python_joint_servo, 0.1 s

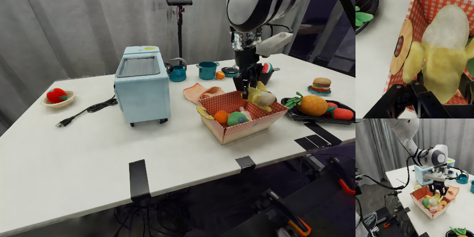R joints 0 14 -1 -126 -13 124 -8, 486 -44 115, -25 -18 -95, -28 95 -10, 48. Camera 147 383 393, 72 -28 -63, -39 -92 -4
arm.servo_j([-0.002, 0.236, -0.010, -2.193, -0.221, 2.172, -0.136])
arm.gripper.move(0.048)

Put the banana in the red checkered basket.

arm.servo_j([0.002, 0.310, -0.017, -2.171, -0.235, 2.221, -0.100])
arm.gripper.move(0.009)
